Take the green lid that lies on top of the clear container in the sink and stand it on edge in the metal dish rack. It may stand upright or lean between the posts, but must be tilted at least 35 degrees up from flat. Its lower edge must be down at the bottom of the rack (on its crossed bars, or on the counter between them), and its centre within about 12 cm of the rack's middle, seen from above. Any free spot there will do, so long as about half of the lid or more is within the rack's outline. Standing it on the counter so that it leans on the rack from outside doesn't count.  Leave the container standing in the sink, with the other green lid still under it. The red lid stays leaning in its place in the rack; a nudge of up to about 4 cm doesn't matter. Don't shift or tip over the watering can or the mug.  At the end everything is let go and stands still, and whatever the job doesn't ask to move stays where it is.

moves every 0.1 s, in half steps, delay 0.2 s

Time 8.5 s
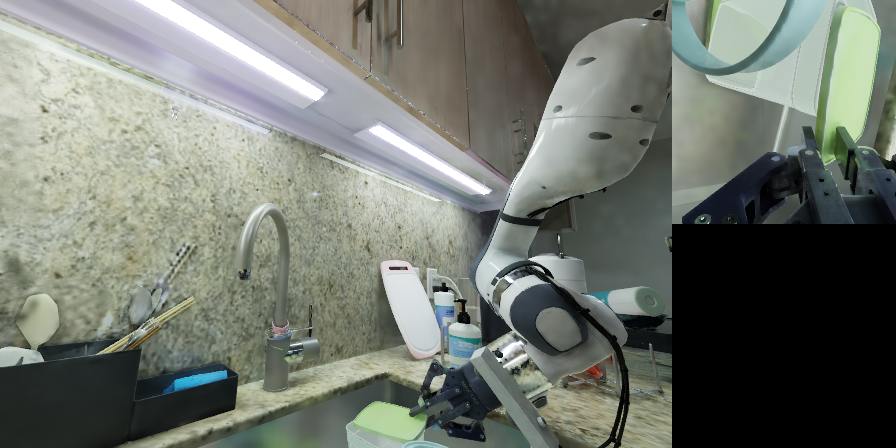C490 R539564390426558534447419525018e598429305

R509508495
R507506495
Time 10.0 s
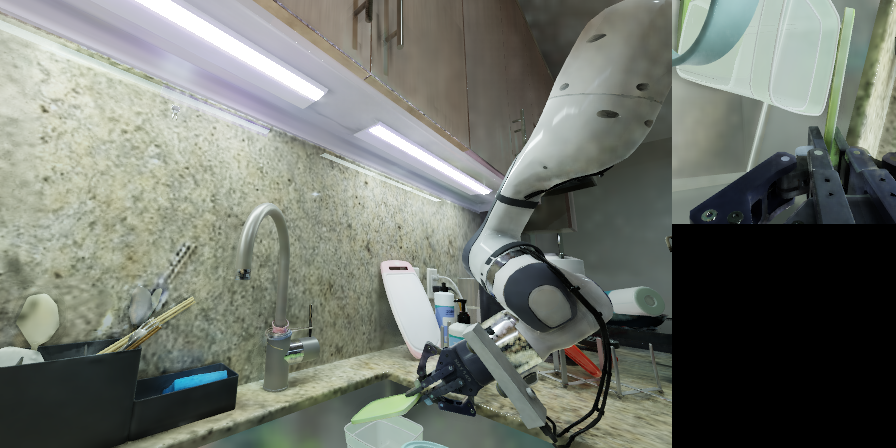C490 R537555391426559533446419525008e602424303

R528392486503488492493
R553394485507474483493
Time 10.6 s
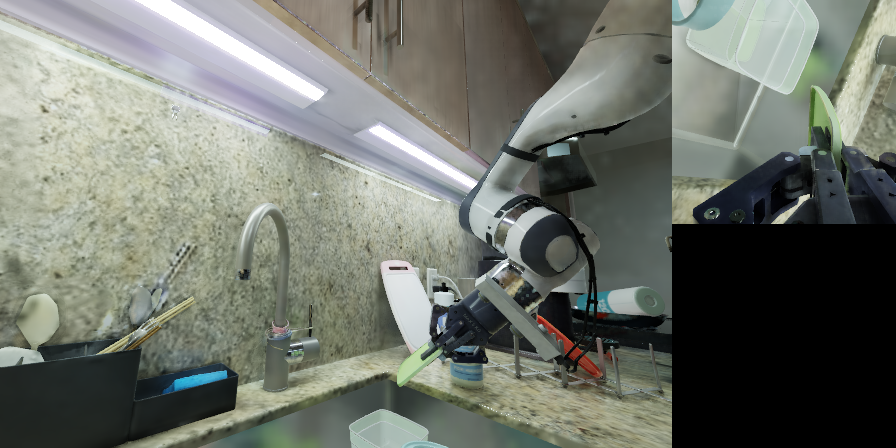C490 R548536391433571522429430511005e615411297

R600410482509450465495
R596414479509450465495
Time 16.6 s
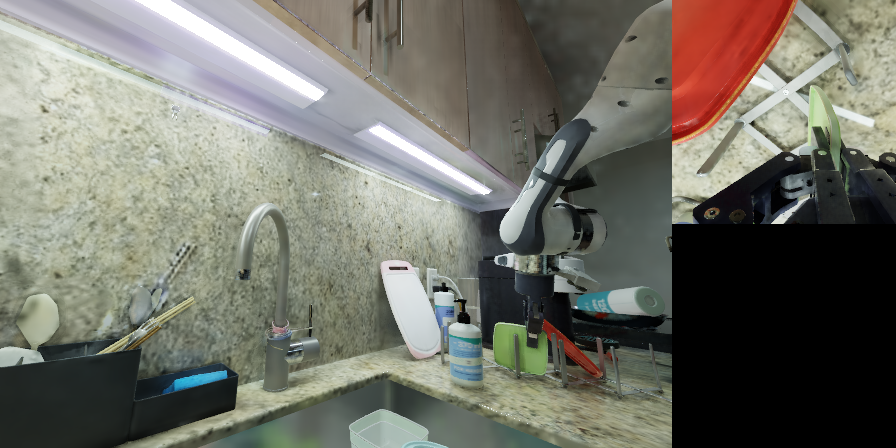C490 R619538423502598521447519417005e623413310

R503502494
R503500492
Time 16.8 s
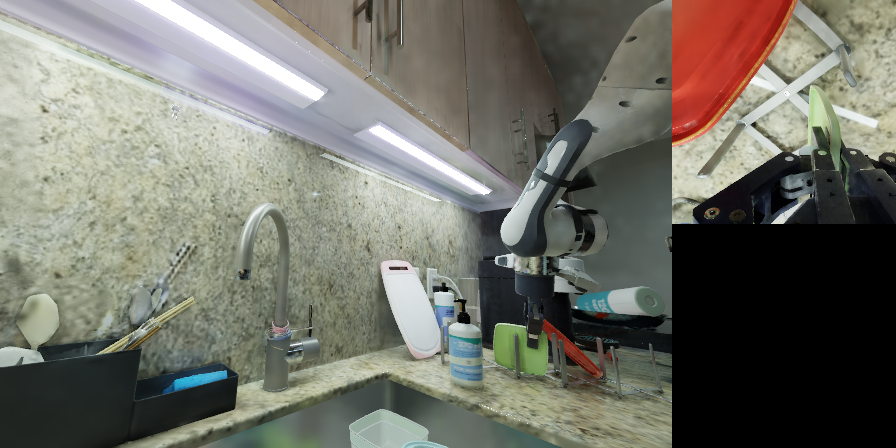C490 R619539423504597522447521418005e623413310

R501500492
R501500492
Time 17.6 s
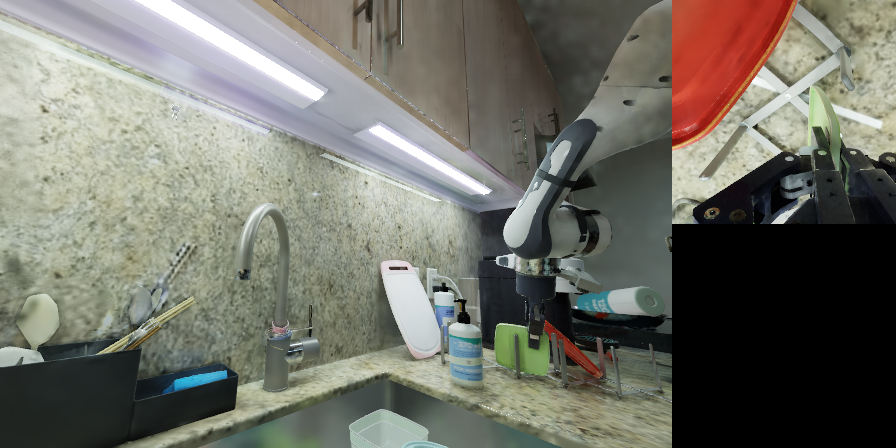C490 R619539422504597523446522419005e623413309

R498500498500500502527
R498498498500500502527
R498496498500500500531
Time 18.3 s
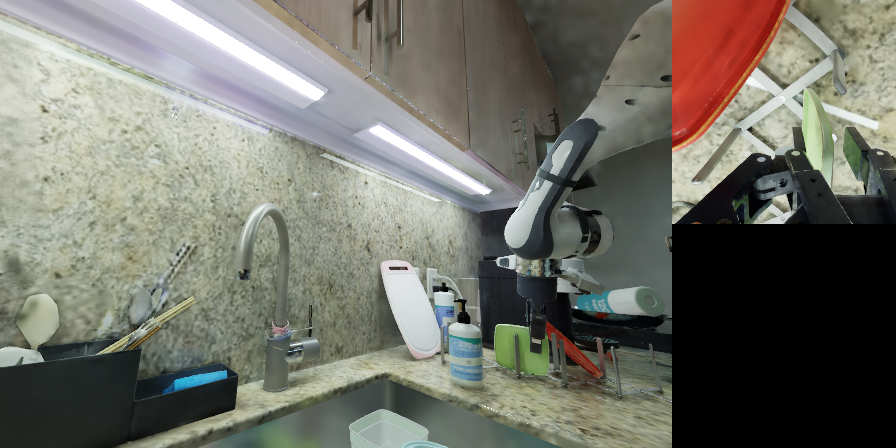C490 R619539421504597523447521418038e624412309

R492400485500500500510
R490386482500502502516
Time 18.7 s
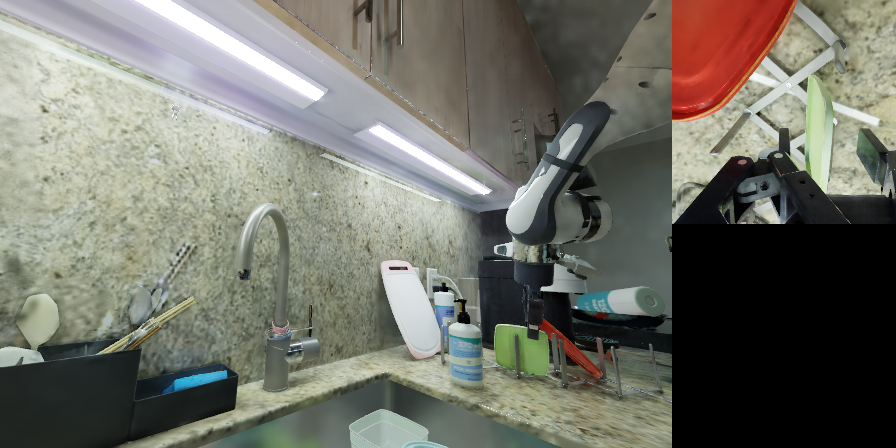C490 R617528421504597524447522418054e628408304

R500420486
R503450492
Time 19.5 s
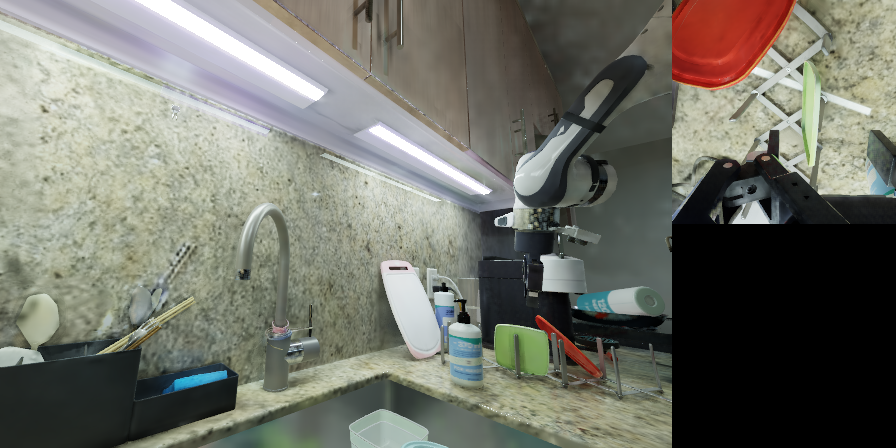C490 R617514418503597523447521418066e635403297

R501494506
R501496506
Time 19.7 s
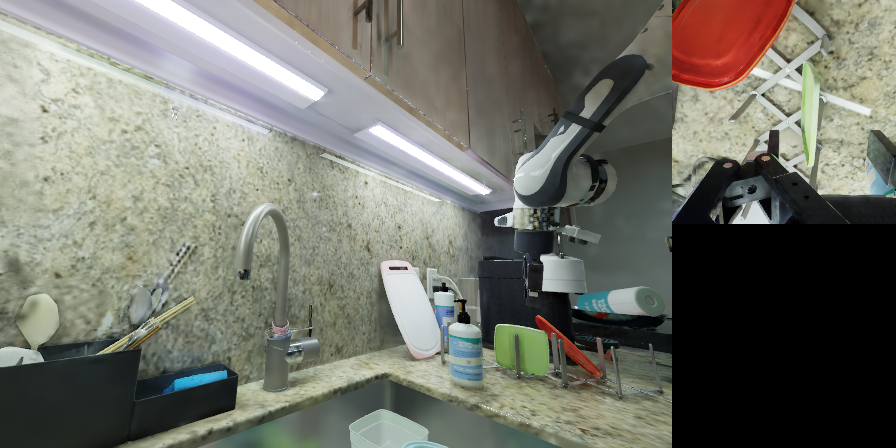C490 R617514418503597523447521418066e634403296

R501496508
R501498506
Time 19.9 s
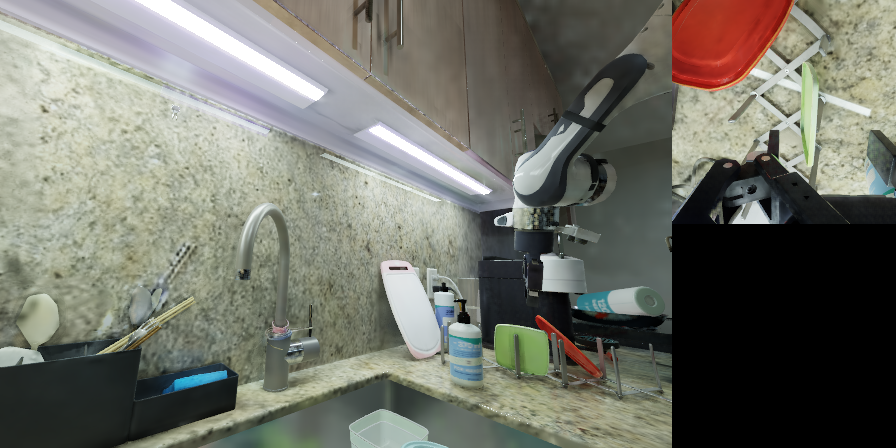C490 R617514418503597523447521418066e634403296

R499500506
R499502504
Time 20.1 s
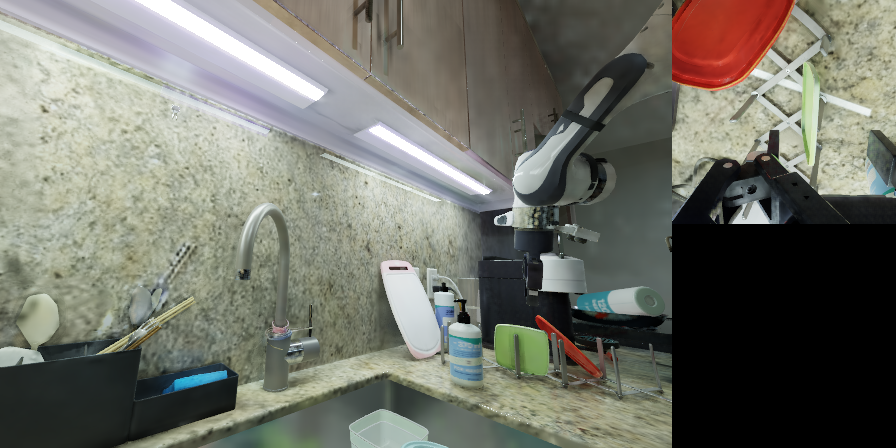C490 R617513418503597523446521418066e634402296

R499504504
R502504502
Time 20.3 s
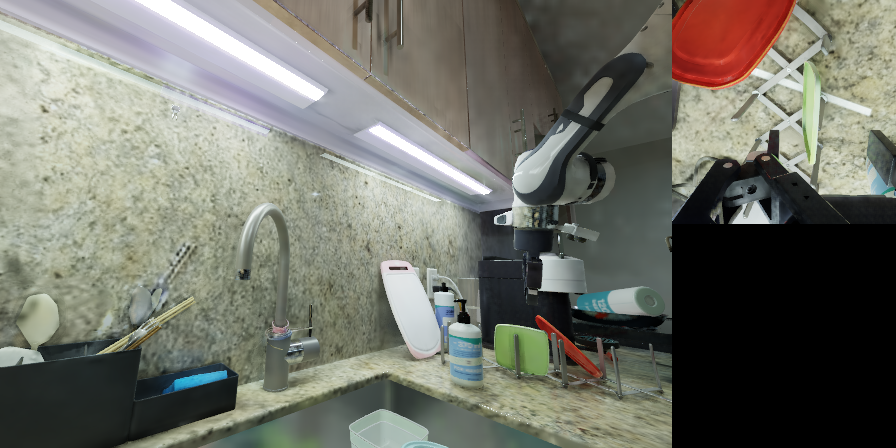C490 R617513419503597523446521418066e634403296

hold
hold
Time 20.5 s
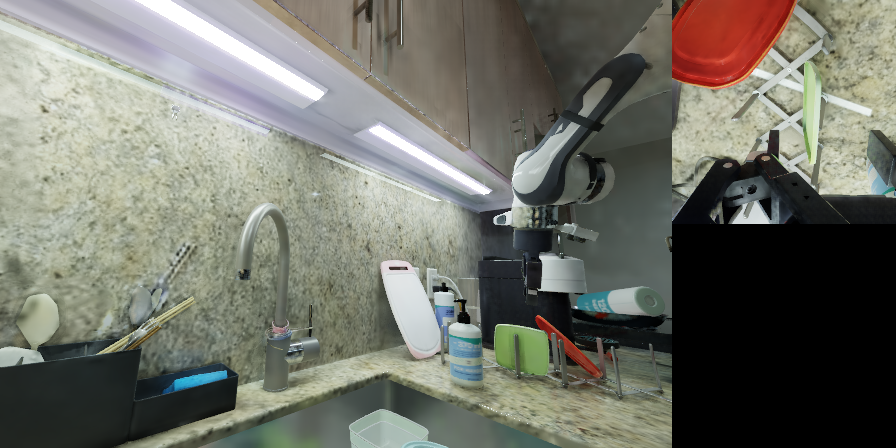C490 R617513419504597523447521418066e634403297

hold
hold
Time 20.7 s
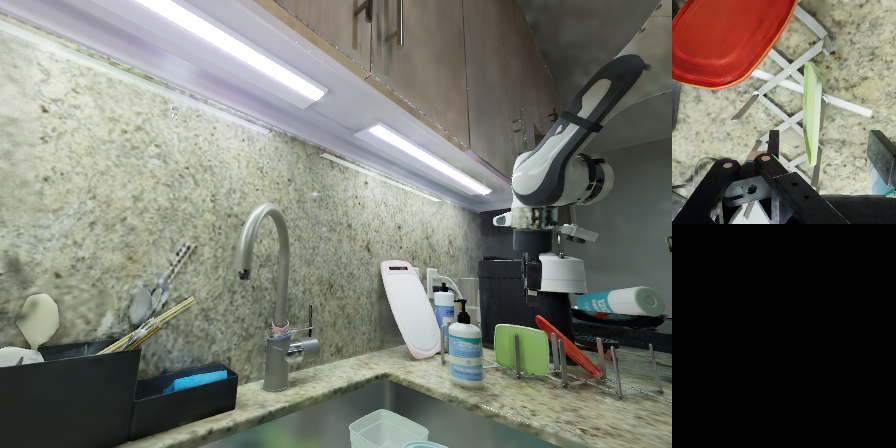C490 R617514419504597523447521418066e634403297

hold
hold
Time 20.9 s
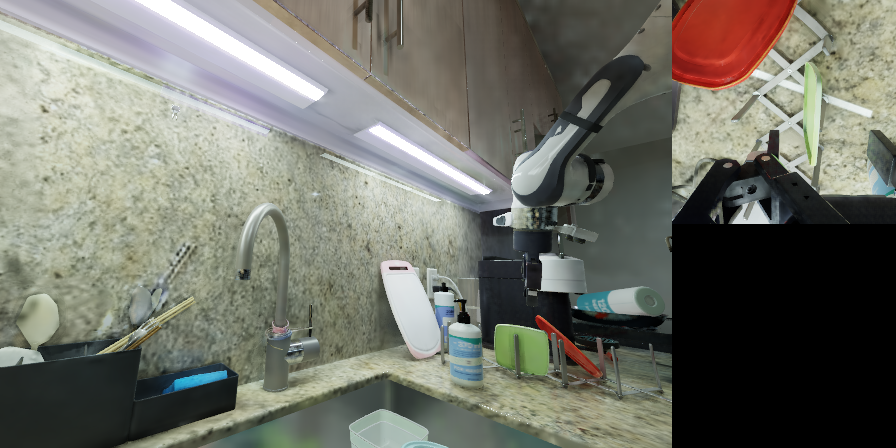C490 R617514419504597523447521418066e634403297

hold
hold
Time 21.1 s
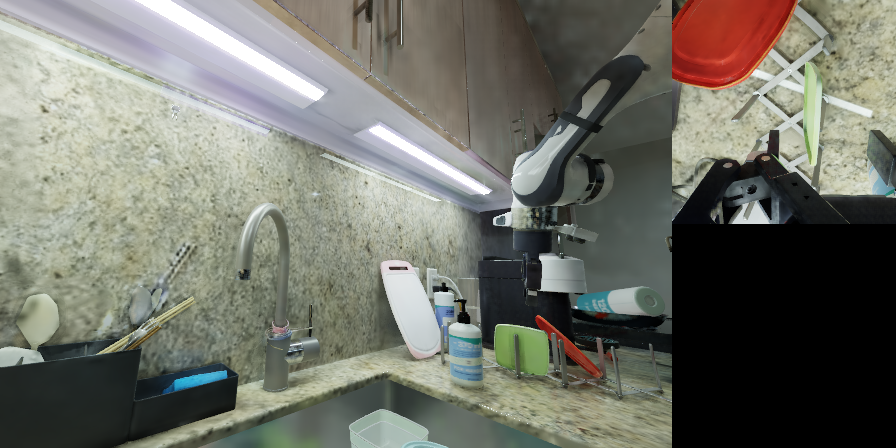C490 R617514419504597523447521418066e634403297

hold
hold
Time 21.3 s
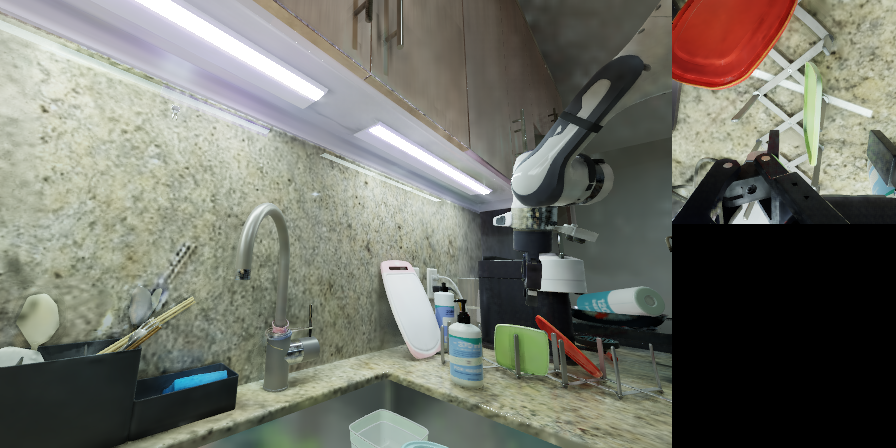C490 R617514419504597523447521418066e634403297

hold
hold
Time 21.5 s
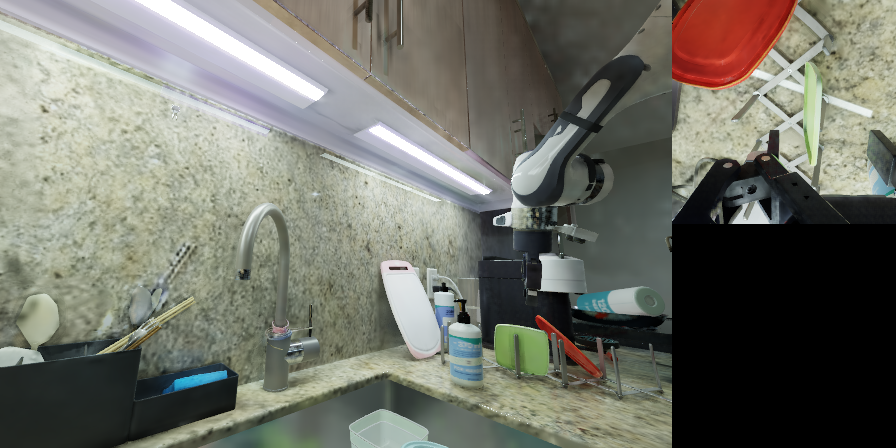C490 R617514419504597523447521418066e634403297

hold
hold
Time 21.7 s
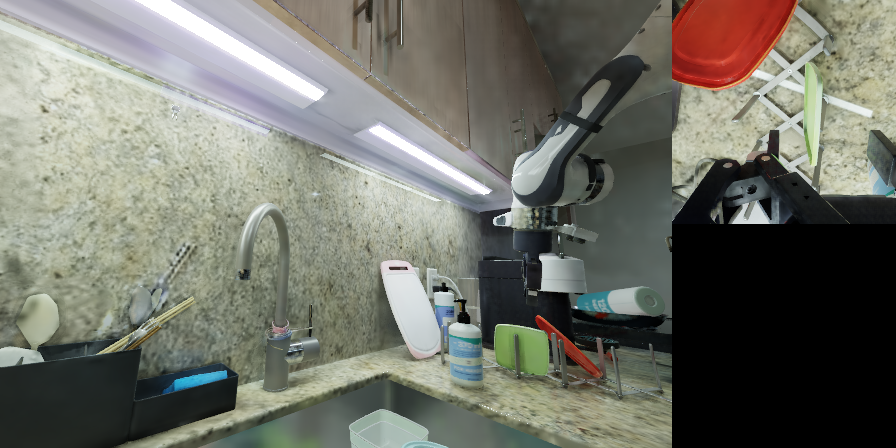C490 R617514419504597523446521418066e634403297

hold
hold
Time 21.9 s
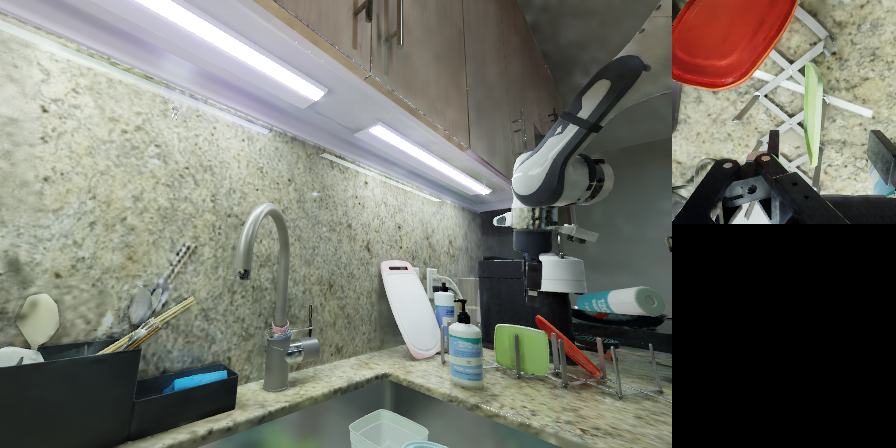C490 R617514419504597523446521418066e634403297

done
